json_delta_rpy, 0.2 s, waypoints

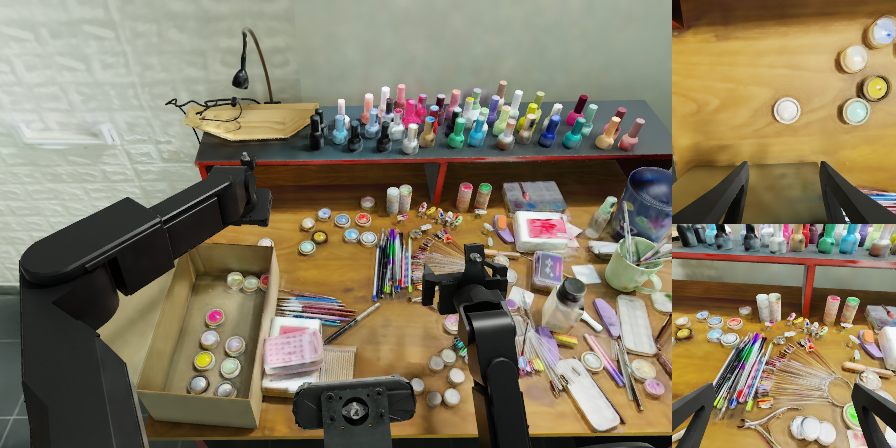R 446 -227 158, 95 1 -32, 1 -100 1, 99. L 624 151 129, 30 -6 -95, -17 -99 1, 51. Camera -42 19 855, 66 -4 -75, -9 -100 -2

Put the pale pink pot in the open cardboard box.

{"right": {"position": {"x": 0.0, "y": 0.1, "z": 0.0}}, "left": {"position": {"x": 21.6, "y": -2.7, "z": -24.9}, "rotation": {"roll": 0.5, "pitch": 2.3, "yaw": 1.8}, "grip": 0.52}}
